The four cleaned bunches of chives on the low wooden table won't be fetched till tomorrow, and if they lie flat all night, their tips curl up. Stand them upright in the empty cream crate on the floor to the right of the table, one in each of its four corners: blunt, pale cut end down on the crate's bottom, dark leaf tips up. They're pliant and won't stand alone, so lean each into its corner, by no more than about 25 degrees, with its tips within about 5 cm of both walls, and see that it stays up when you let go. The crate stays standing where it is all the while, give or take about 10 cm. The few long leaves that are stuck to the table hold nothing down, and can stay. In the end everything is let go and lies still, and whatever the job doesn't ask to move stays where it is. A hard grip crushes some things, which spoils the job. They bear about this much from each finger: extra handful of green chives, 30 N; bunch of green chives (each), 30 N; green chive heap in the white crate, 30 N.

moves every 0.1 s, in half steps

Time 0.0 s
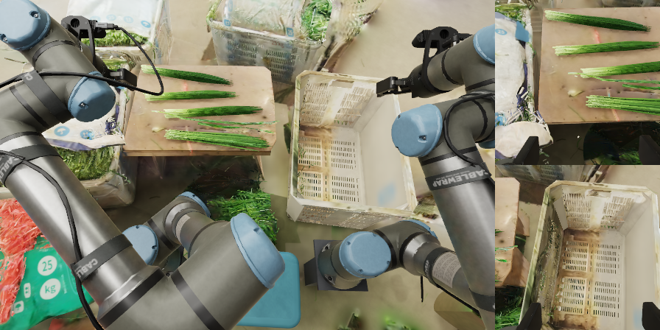C563 R597638379501588548600499499088 L412640383501589546600499500088

R473516505494510501486
R448532511488520502486
R409554520477534503487
R390564524471540504500
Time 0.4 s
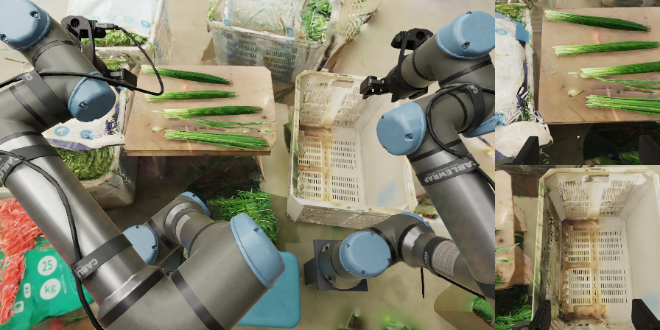C563 R586645381506592539599500485073 L412640383501589546600499500088

R371574528469546506500
R371576528469548508500
R369576527470548512500
R369574527470548514500
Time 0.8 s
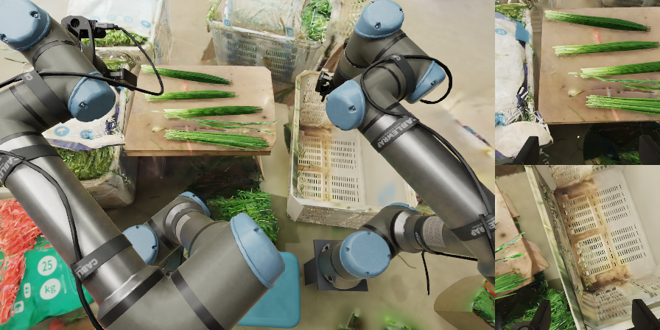C563 R562659386508598517590500456074 L412640383501589546600499500088

R369574527472546516500
R367574527474548517500
R367576527475548519500
R367576527477548521500
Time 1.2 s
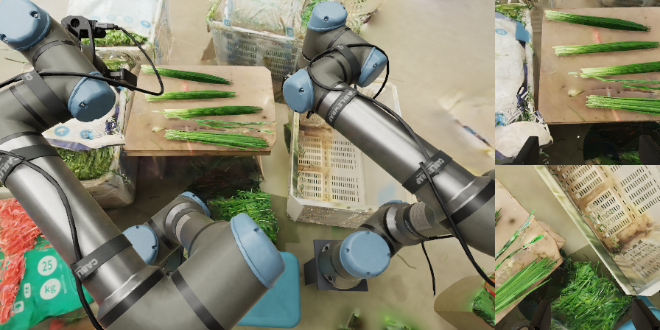C563 R538673391499600499572500430074 L412640383501589546600499500088

R369574529479546523500
R367574529481546526500
R367574529482548528500
R367576527484548528500
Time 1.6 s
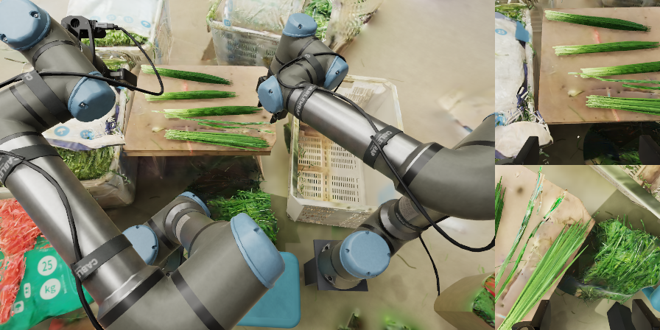C563 R516684396483598491551501414074 L412640383501589546600499500088

R369576527486548528500
R369576529488546529500
R369576529490546531500
R369576527492546531500
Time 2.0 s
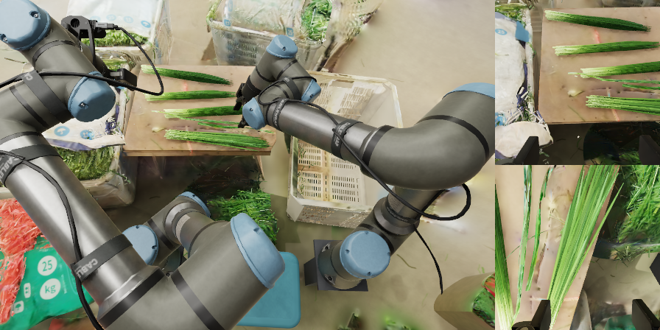C563 R489700402459591493519501402074 L412640383501589546600499500088

R384568525494542528500
R396560523497538524500
R417548519499530520500
R431542515500526516500
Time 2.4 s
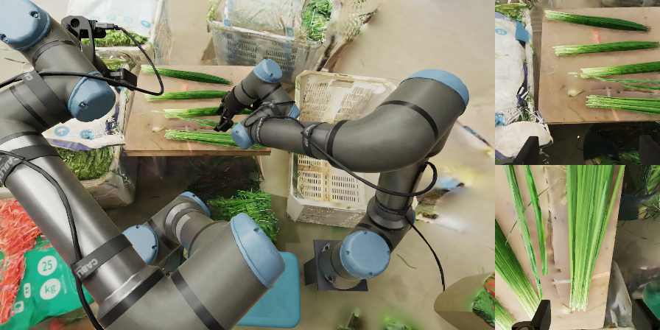C563 R470710406445583503496500400074 L412640383501589546600499500088

R464526510499514508500
R486512502499506504500
hold
hold
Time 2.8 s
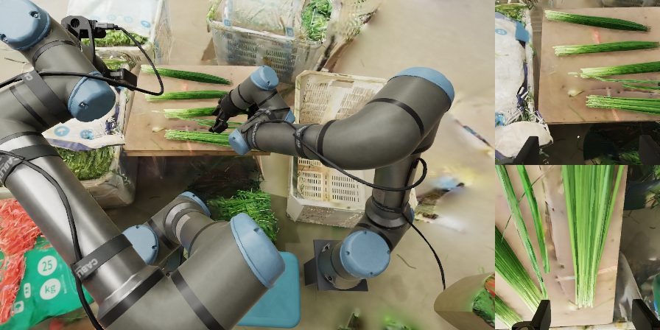C563 R467712407442582505492500400074 L412640383501589546600499500088

hold
hold
R500544500
R500588500
R500616498
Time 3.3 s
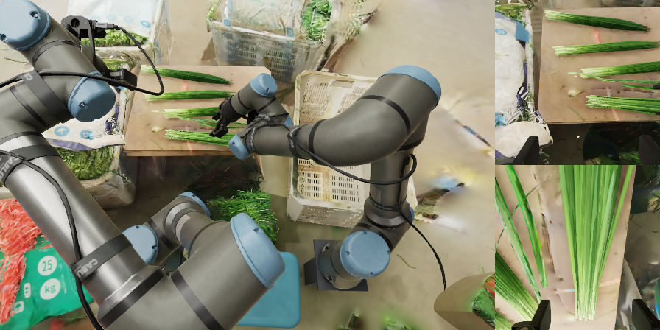C563 R467721407442582505491500400074 L412640383501589546600499500088

R500610498
R500586498500500498482
R500564498500500498482
R500530500500500500467
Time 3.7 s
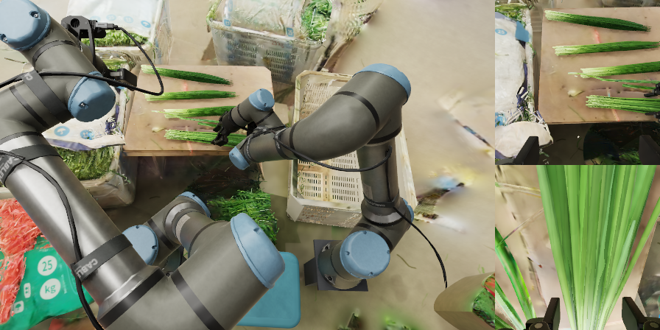C563 R467735407443582505491500400058 L412640383501589546600499500088

R500514500500500500482
R500502500500500500485
hold
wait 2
R504466501500498500500
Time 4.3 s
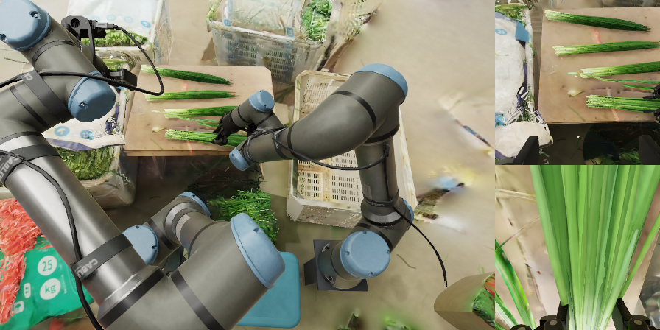C563 R467737406443582505492500400041 L412640383501589546600499500088

R510430503500496500500
R525394509500486500500
R540388517500480498500
R552406519500476498500
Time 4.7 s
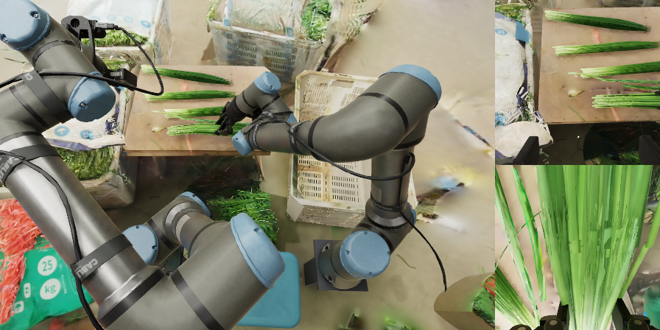C563 R471722408444583500499499400041 L412640383501589546600499500088

R552428519502476498500
R533464512502484500500
R511480507502492500500
R498494502
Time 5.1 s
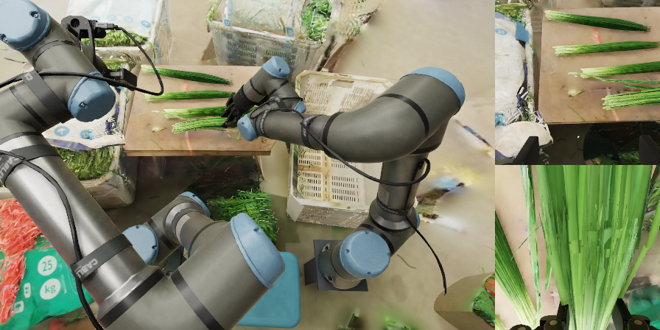C563 R478714410445583494510500400041 L412640383501589546600499500088

R500496502
hold
hold
R532482514500486498500
R565466527501470494500
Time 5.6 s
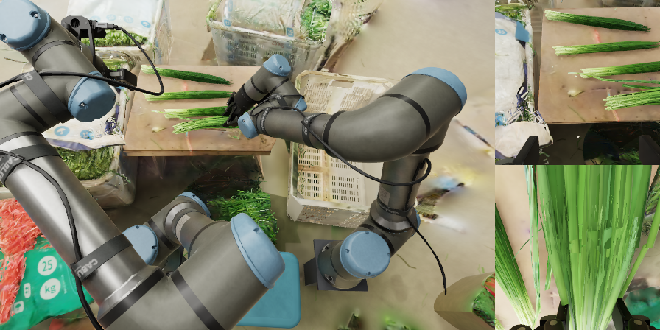C563 R481712411446584491515499401041 L412640383501589546600499500088

R603446544504452488500
R617442549506444487500
R628438555508440485500
R628442555508440487500
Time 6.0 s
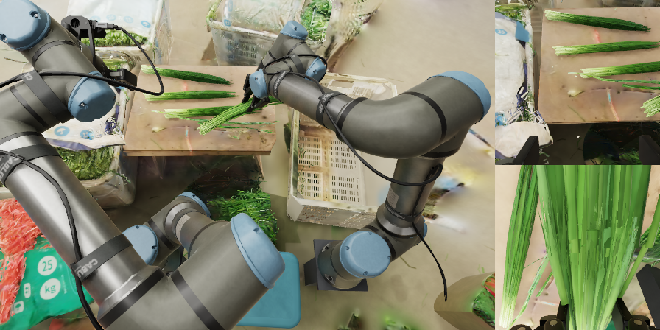C563 R500703419457588479544500410041 L412640383501589546600499500088

R630448555508440485500
R632452557510440487500
R634458558512438487500
R635462560514438488500
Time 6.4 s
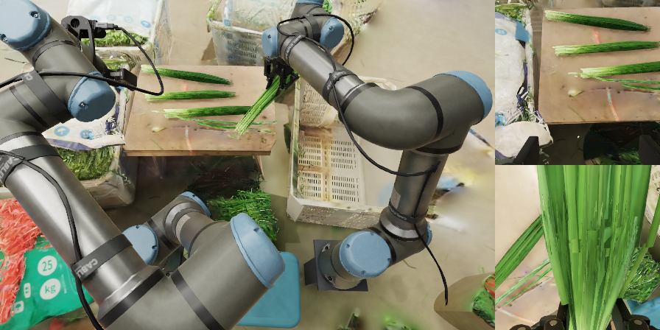C563 R527692431477593472578500438041 L412640383501589546600499500088

R635474562518436488500
R635482562520436488500
R631500563524436489500
R627512565527440491500
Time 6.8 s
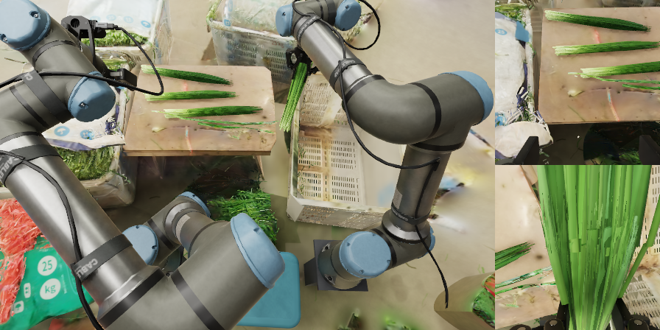C563 R552689443494598479597500474041 L412640383501589546600499500088

R618538568533442494500
R612552567537444497500
R600574565542446499500
R592588564546450502500
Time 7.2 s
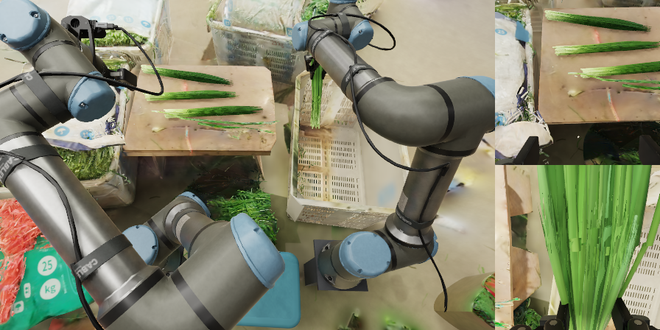C563 R572700456499600503600500510041 L412640383501589546600499500088

R579608563546454506500
R569616561545458510500
R551630557543460514500
R543636554542464516500
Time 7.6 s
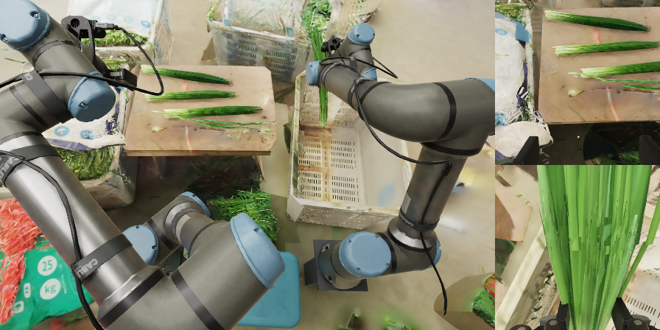C563 R583718466490595528594500534041 L412640383501589546600499500088

R525640554540466517500
R517642553538470519500
R500644550534472521500
R492646549530476520500
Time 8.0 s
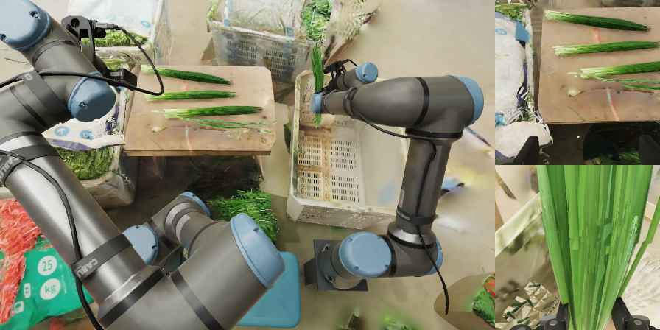C563 R586747477469582549584500554041 L412640383501589546600499500088

R482634546524480517500
R480624542519484512500
R482604532511490507500
R483590526505494505500
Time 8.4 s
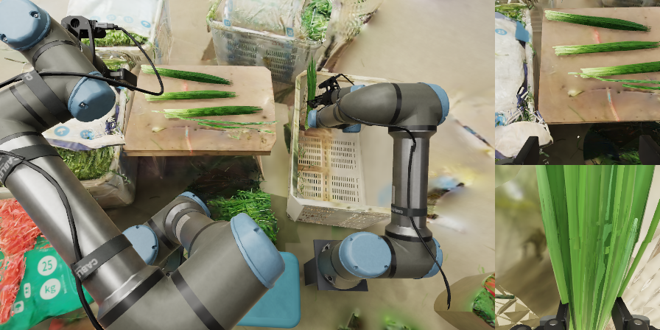C563 R582768485459573554579499561041 L412640383501589546600499500088

R488566517
R488552513
R493528505
R496514501
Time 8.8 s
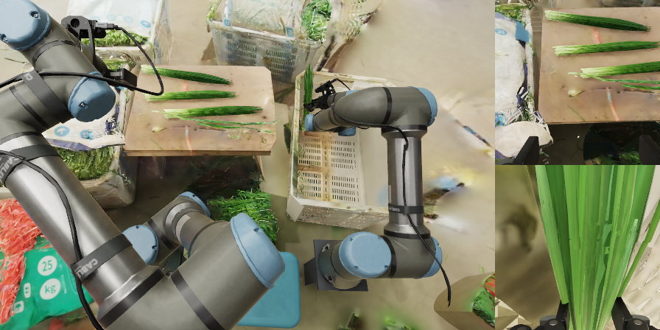C563 R581776487458573554579500562041 L412640383501589546600499500088

R498504498
R498504498
hold
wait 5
R500502500502500500514
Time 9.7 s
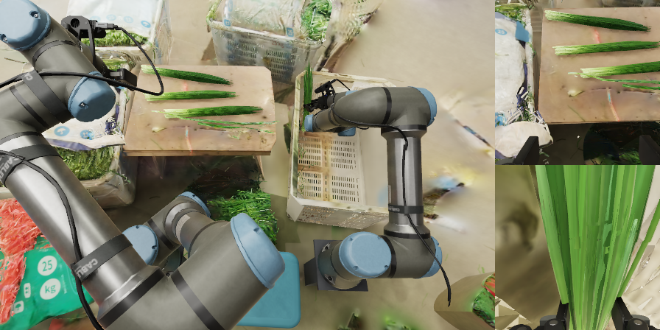C563 R581776487458573554579500562041 L412640383501589546600499500088

R500504500502500500514
R512478483500502500514
R524450467
R537406450494510497500
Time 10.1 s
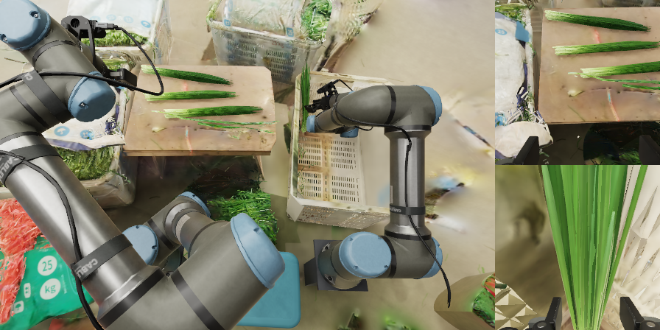C563 R582774484458573554579500561055 L412640383501589546600499500088

R537382444491518493500
R528362441481532488500
R515356444478540485500
R489358448472550486514
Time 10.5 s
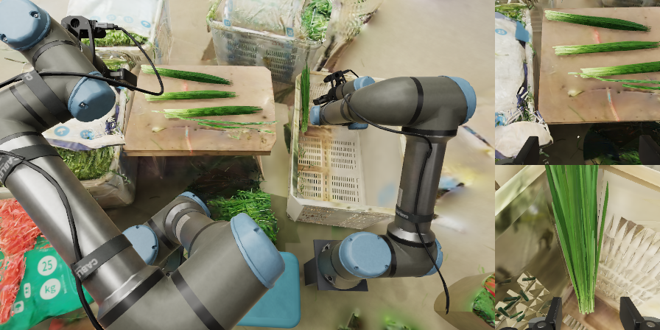C563 R587748472475582551590500543055 L412640383501589546600499500088

R472364450467554488514
R443384456465556491513
R429398458465556491500
R404420463464556495500
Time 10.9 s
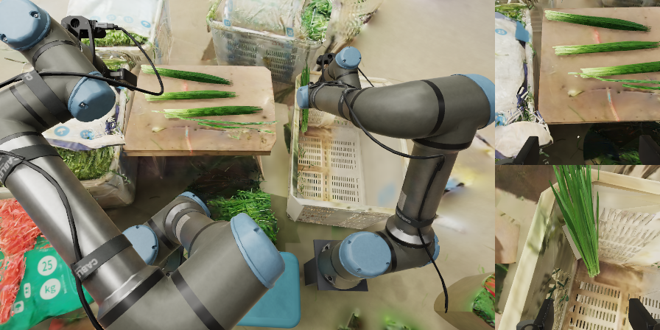C563 R577729463497593535600500508069 L412640383501589546600499500088

R392428466464558499500
R377446468465558506500
R371452469465558506500
R363462470466556510500
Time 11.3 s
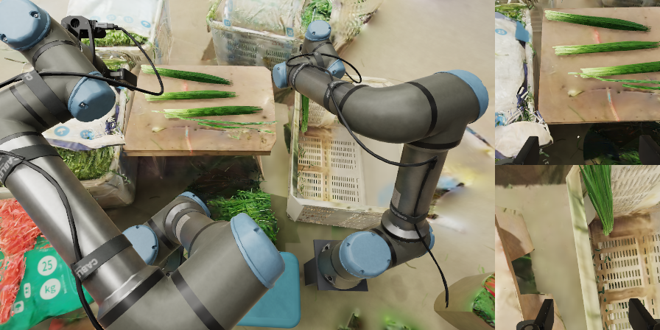C563 R554719457504599513596500471069 L412640383501589546600499500088

R359470470466558514500
R355478469467558518500
R353480469467558520500
R351486471471558522500
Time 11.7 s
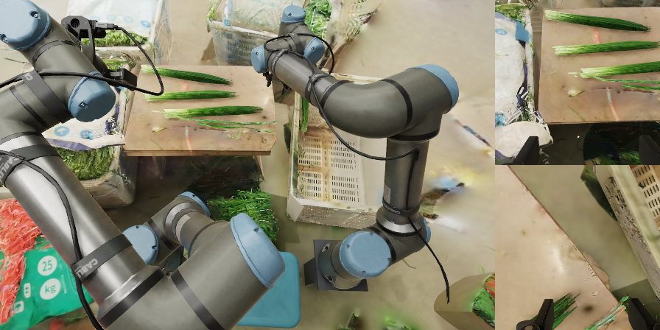C563 R527714451493599492578500438069 L412640383501589546600499500088

R351488471473558525500
R350490472476558527500
R350490472476556529500
R350492474482556532500
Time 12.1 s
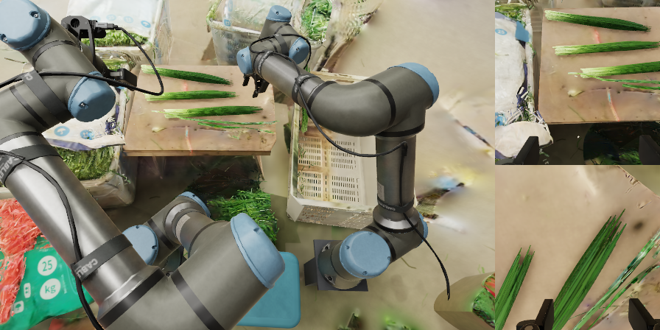C563 R500712446471594483550501414069 L412640383501589546600499500088

R352496473484556532500
R368496475488552529500
R382494479490546527500
R405496484493536523500
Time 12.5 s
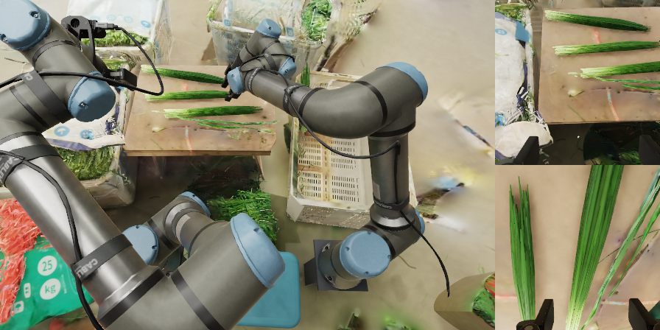C563 R476712442449586490520500402069 L412640383501589546600499500088

R421496486495530520500
R457500492497516510500
R482500496499506504500
hold
